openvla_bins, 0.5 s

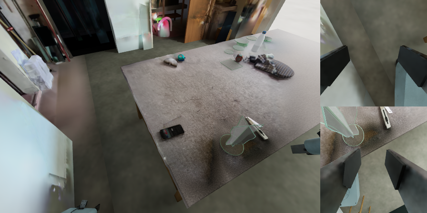R 529 162 484, 4 37 93, 100 6 -6, 42. L -414 598 773, -2 38 93, 100 3 1, 88. Base. Head 0 48. Camera 726, 0 -66 -76

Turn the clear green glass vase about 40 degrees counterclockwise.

128 128 128 128 128 128 116 128 128 128 128 128 128 254 131 126 138 128 128
